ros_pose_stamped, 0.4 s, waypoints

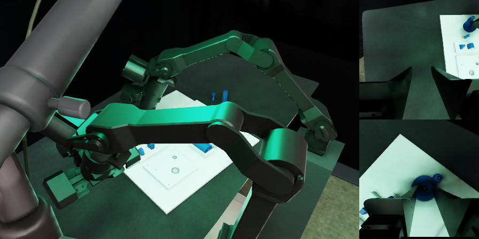R 488 13 32, 38 20 -90, 47 -88 0, 28. L 339 306 133, 47 -9 -88, -20 -98 0, 40. Camera -68 533 652, 46 -62 -63, -80 -60 0
right_pose: {position: {x: 0.4884, y: 0.0132, z: 0.0324}, orientation: {x: -0.946, y: -0.237, z: -0.215, w: 0.053}}
right_gripper: {position: 0.0283}
left_pose: {position: {x: 0.3391, y: 0.3058, z: 0.1334}, orientation: {x: 0.964, y: -0.096, z: 0.248, w: 0.022}}
left_gripper: {position: 0.0397}

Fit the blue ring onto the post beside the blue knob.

right_pose: {position: {x: 0.4892, y: 0.0128, z: 0.0305}, orientation: {x: -0.946, y: -0.238, z: -0.215, w: 0.053}}
right_gripper: {position: 0.0433}
left_pose: {position: {x: 0.3390, y: 0.3057, z: 0.1333}, orientation: {x: 0.964, y: -0.095, z: 0.248, w: 0.022}}
left_gripper: {position: 0.0395}
